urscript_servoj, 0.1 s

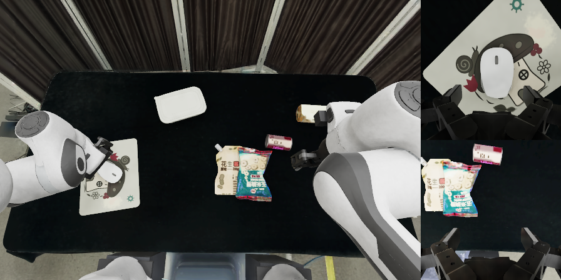R joints 20 -42 -23 -158 -17 117 -37, 325 -271 270, 0 0 -100, 5 -100 0, 85. L joints 13 -2 5 -161 -2 160 95, 354 367 78, 1 -1 -100, -86 51 -1, 85. Camera 159 -7 853, 36 1 -93, 5 -100 1
servoj([0.3469, -0.7328, -0.3954, -2.7633, -0.2931, 2.0481, -0.6488]) # right
rq_move(0) # right
servoj([0.2320, -0.0283, 0.0874, -2.8180, -0.0285, 2.7975, 1.6633]) # left
rq_move(0) # left

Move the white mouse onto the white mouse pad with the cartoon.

servoj([0.2432, -0.1690, 0.0781, -2.8456, 0.0236, 2.6789, 1.5978]) # left
